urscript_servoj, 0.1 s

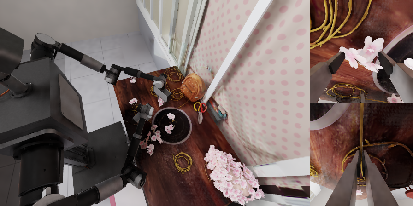R joints 133 -94 -133 -79 31 98 116, 421 10 26, 13 23 -96, -91 -36 -21, 2. L joints -136 -105 140 -52 -25 93 -68, 604 85 38, 0 -1 -100, 35 -94 1, 57. Camera 315 -433 971, 21 48 -85, 92 -40 0
servoj([2.3235, -1.6480, -2.3129, -1.3781, 0.5418, 1.7158, 2.0304]) # right
rq_move(249) # right
servoj([-2.3656, -1.8394, 2.4366, -0.9012, -0.4425, 1.6209, -1.1888]) # left
rq_move(78) # left

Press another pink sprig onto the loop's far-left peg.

rq_move(255) # right
servoj([-2.3761, -1.8373, 2.4348, -0.9205, -0.4472, 1.6447, -1.1990]) # left
rq_move(106) # left
